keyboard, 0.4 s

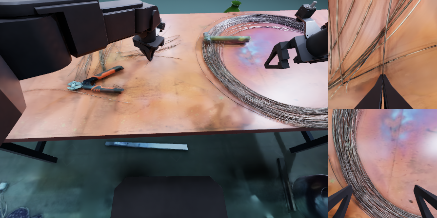R 360 311 343, -9 91 40, 98 0 22, 99. L -57 417 484, 0 100 -1, 87 0 -49, 1. Base. Camera 429, 0 87 50, 100 0 0

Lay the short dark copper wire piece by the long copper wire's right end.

L> a6 r20 s24 k1 x1
